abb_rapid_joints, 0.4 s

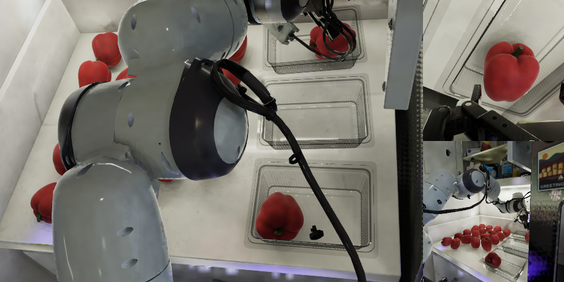R joints -3 43 -20 -80 6 140 41, 764 -274 106, 26 -24 -94, 86 50 11, 87. Camera -34 -200 848, 57 18 -80, 1 -98 -21
MoveAbsJ [-2.8,42.6,-20.0,-80.0,5.5,139.7,40.6], vmax, fine, tool0;
g_MoveTo 87.4;

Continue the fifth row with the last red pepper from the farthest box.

MoveAbsJ [-5.2,44.8,-18.8,-75.7,7.3,136.5,39.5], vmax, fine, tool0;
